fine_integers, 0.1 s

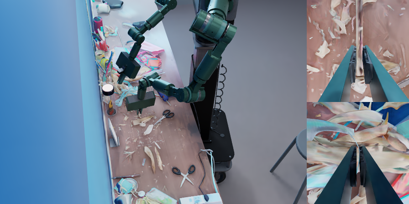R 466 -61 57, 43 19 -88, 57 -82 10, 5. L 355 178 39, 9 -31 -95, -96 -29 0, 11. Base. Camera 320 1717 1577, -2 -72 -69, -100 3 0
46557,-6130,5686,-28523,-9371,-7523,495,35469,17835,3933,23426,-17466,3846,1062,0,0,0

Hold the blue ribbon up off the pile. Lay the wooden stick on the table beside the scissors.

46620,-6065,5728,-28485,-9411,-7591,0,34689,20772,4584,23614,-17571,3529,0,-12,11,4
